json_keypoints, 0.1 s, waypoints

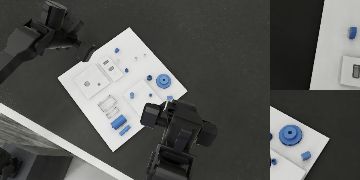R 352 -250 272, 75 -1 -67, 1 -100 3, 86. L 508 140 177, 58 -21 -79, -37 -93 -2, 86. Camera 185 -180 897, 27 11 -96, 34 -94 -1
{"right": {"points": [262.3, -249.2, 351.5, 351.3, -197.4, 270.3, 352.4, -303.1, 273.0]}, "left": {"points": [439.0, 164.9, 272.1, 488.4, 90.5, 176.0, 527.6, 189.0, 178.4]}}

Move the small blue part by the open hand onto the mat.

{"left": {"points": [496.7, 110.4, 189.6, 525.4, 32.2, 88.3, 580.4, 122.8, 89.4]}}
